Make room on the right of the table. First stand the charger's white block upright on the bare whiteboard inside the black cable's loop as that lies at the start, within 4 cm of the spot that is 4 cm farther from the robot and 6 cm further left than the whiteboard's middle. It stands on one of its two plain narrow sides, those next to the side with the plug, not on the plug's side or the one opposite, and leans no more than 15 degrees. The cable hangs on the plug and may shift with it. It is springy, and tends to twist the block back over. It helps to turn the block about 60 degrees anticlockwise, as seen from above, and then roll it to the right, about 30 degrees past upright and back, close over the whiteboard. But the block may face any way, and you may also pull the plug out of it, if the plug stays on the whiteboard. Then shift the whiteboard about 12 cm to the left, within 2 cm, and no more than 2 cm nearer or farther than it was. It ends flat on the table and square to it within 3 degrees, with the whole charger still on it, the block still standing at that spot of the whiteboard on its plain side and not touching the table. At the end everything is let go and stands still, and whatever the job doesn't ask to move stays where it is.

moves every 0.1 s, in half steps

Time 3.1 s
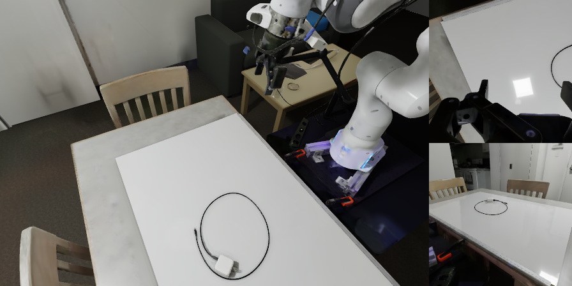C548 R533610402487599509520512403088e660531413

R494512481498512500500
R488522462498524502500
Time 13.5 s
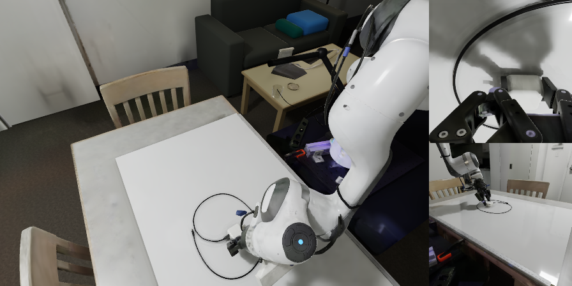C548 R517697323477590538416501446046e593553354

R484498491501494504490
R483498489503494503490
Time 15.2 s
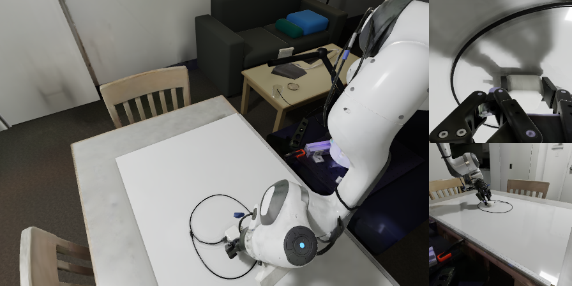C548 R515697322474589538418500443046e592554353

R502498500500502500533
R502498500500502500533
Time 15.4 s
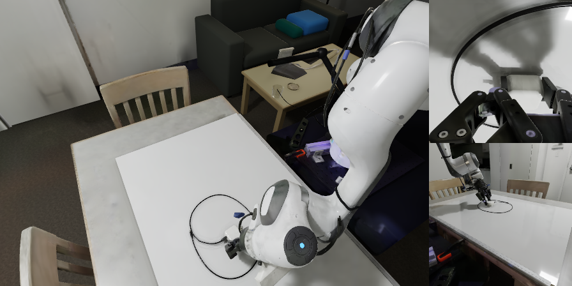C548 R515697322474589538418501443050e592554353

R502498500498502500533
R502500500498502500526
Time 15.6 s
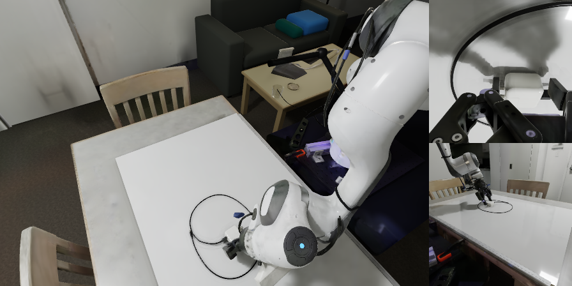C548 R515697322474589538418501443068e592554353

R502500502498502500516
R502500502498502500507
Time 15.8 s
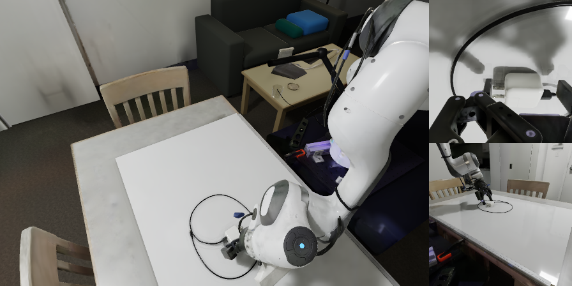C548 R515697322474589538418500443080e592554353

hold
hold
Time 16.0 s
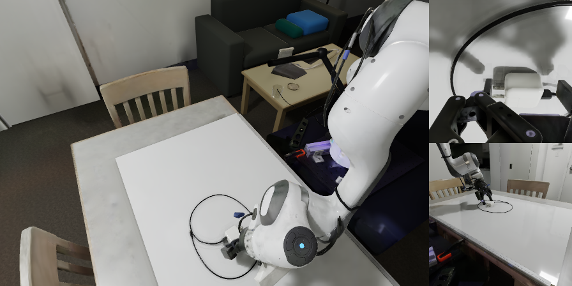C548 R515697322474589538417500444080e592554353

hold
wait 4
R507492494512498508500
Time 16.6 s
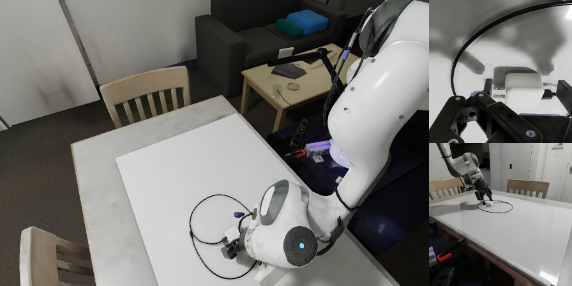C548 R515697322474589538417500444080e593554353

R510484488527498519500
R509480486540498526500
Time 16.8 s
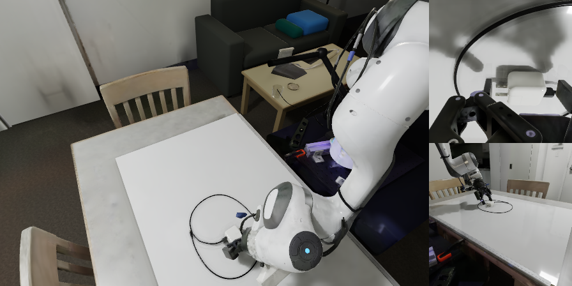C548 R516695323471586543417500444080e595554351

R504480481548498533500
R492490483548498534500
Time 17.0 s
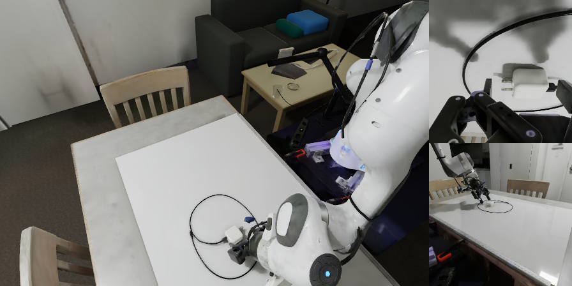C548 R519693322466578552417501444080e599555347

R479498488551498536500
R469510499537498529500
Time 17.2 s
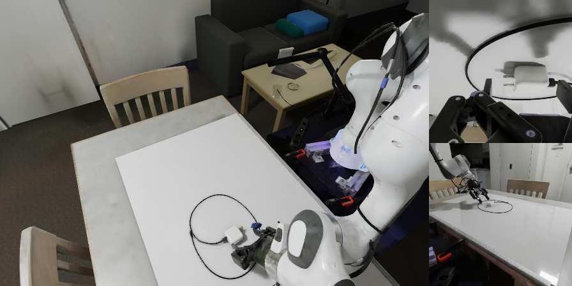C548 R520692321460569560417501444080e602559343

R464518502525498519500
R462520506513498512500
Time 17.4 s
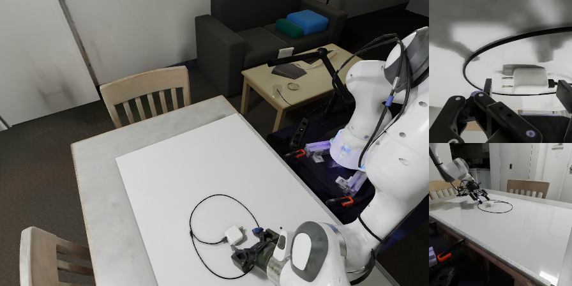C548 R519694322457565563417500444080e602563340

R465514510510498506500
R471510506507498505500
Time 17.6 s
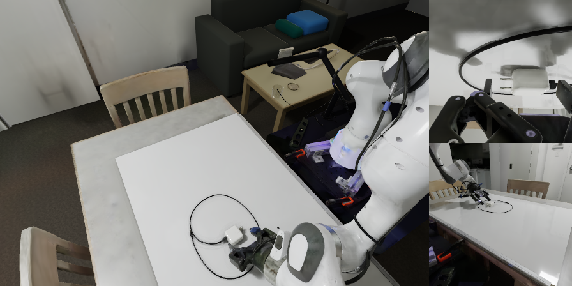C548 R517695323457563564417500444080e602564339

R476508501505498503500
R481508496
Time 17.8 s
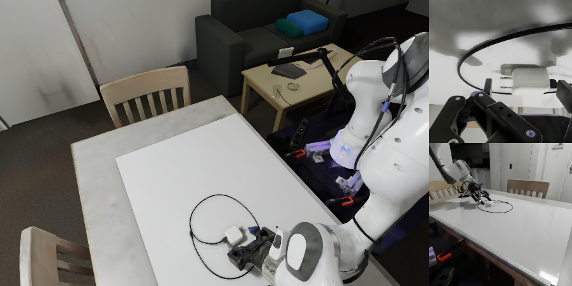C548 R516695324457563565417500444080e602564339

R482508494
R484508491
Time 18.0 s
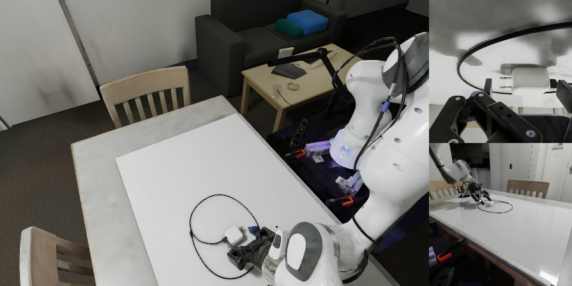C548 R516695324456563565417500444080e602565339

R484508491
R487508495
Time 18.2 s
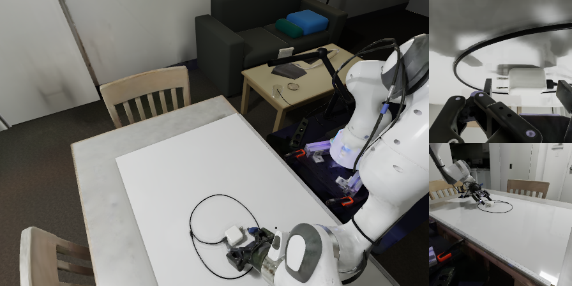C548 R515695323456562564418500443080e602565338

R489508498
R496504499
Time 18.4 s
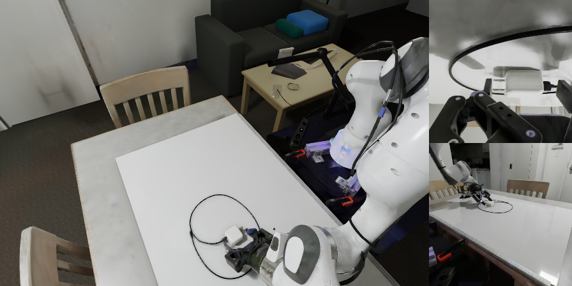C548 R514696323455562565418500443080e601566338

hold
R504498499
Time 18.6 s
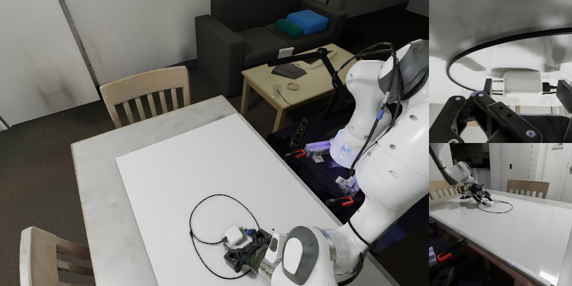C548 R514696323455561565418500443080e601567337

R506496499
R504496501
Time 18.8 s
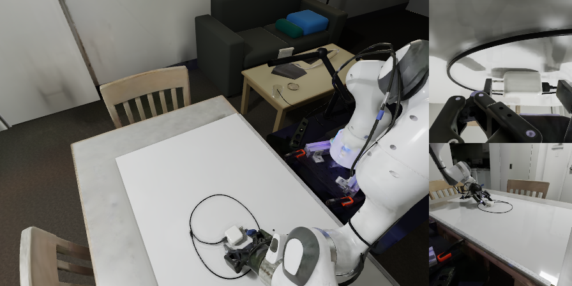C548 R514696323455561565418500443080e601567337

R504498501
R502498502
R502496502
R502496502
R502496502
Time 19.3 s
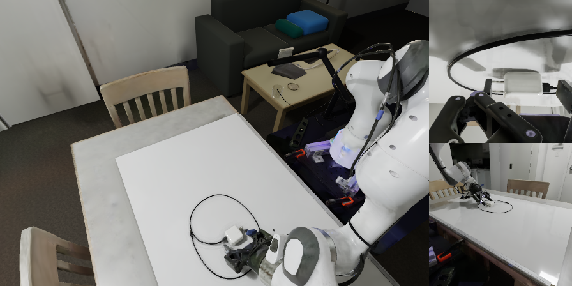C548 R514696323455561565418500443080e601567337

R502496502500500500460
R502496502500500500460
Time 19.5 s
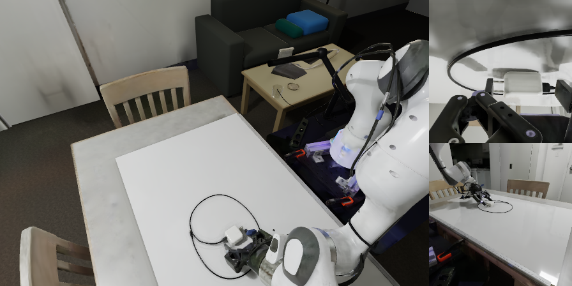C548 R514696323455561565418500443072e601567337

R502496502500500500460
R502498502500500500460
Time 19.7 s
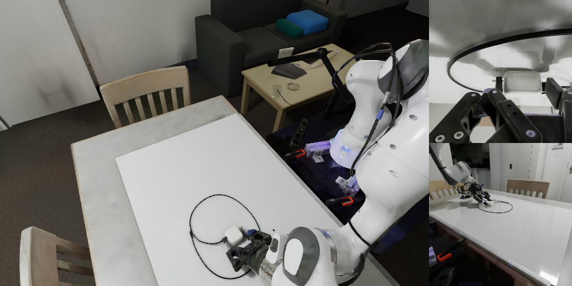C548 R514696323455561565418500443052e601567337

R502498502500500500460
R502500502500500500460
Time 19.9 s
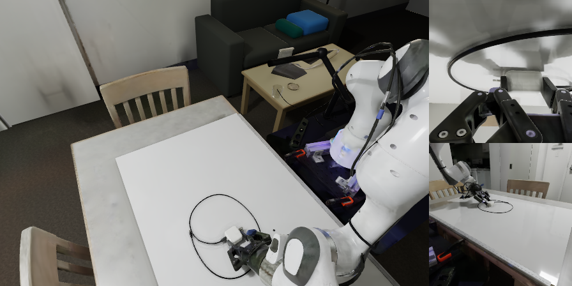C548 R514696323455561565418500443046e601567338

R503500503500500500460
R503500503500500500460
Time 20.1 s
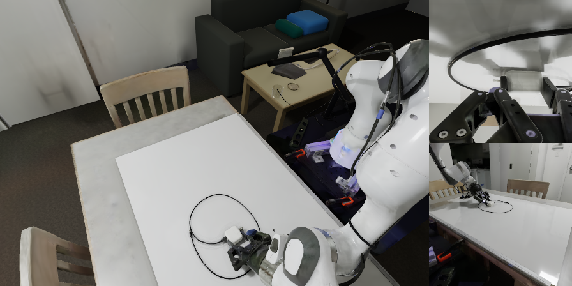C548 R514696323455561565418500443046e601567338

hold
hold
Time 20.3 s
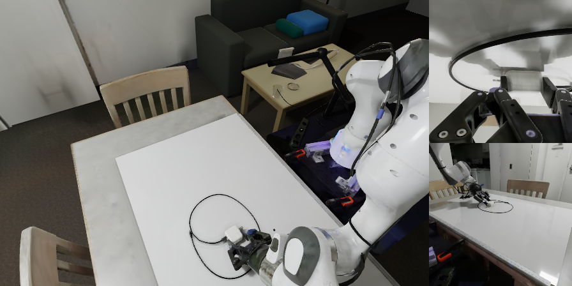C548 R514696323455561565418500443046e601567338

hold
hold
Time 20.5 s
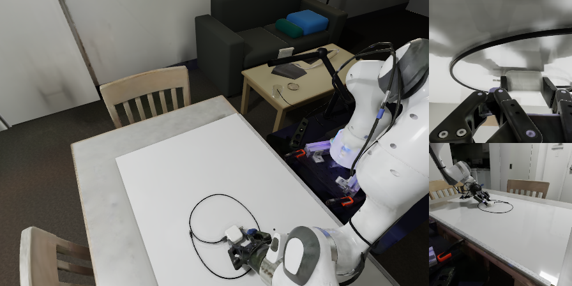C548 R514696323455561565418500443046e601567338

R497496497
R497494497
R497486497490500494490
R497480497481500488490
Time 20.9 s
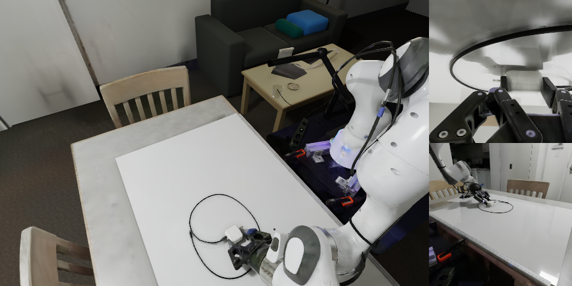C548 R514695323455562565418500443046e601565338

R498480498466500477490
R498480502452498466490
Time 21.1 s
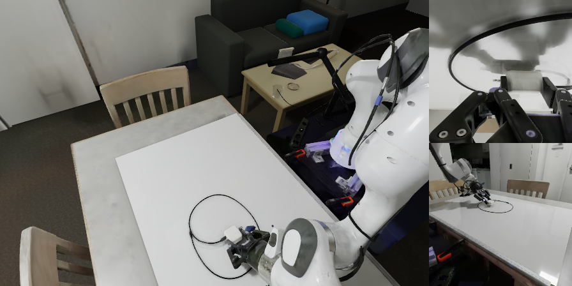C548 R513694322457568560418499443046e599562342

R502480508444500457490
R506480509439500454490
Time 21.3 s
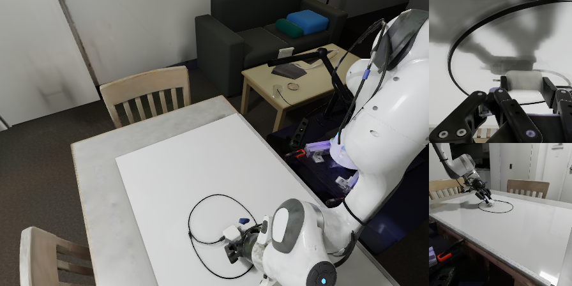C548 R513693323465579550418499443046e596556348

R508480508438500452490
R511482504437498454490
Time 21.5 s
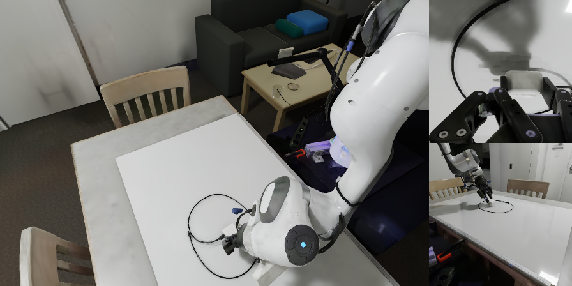C548 R512692324472587540417500444046e593552354

R509486502437498456490
R507488503438498458490
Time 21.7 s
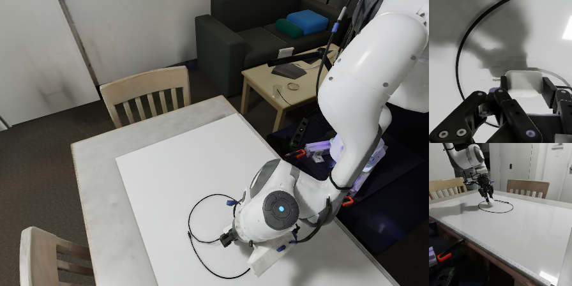C548 R513690324485596523417501444046e589547364

R504492501438498458490
R500494502438498460490
